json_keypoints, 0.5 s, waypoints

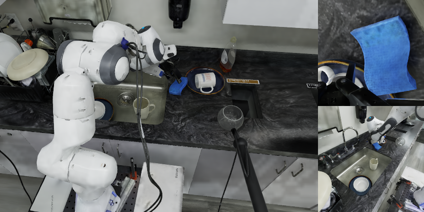R 622 -259 70, 2 -45 -90, 61 71 -34, 88. Camera -263 -297 944, 62 9 -78, 14 -99 0
{"arm": {"points": [619.4, -205.8, 177.2, 588.9, -297.7, 88.2, 654.7, -220.8, 51.4]}}

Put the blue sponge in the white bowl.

{"arm": {"points": [614.2, -234.5, 135.0, 590.4, -323.6, 41.3, 654.5, -242.7, 10.1]}}
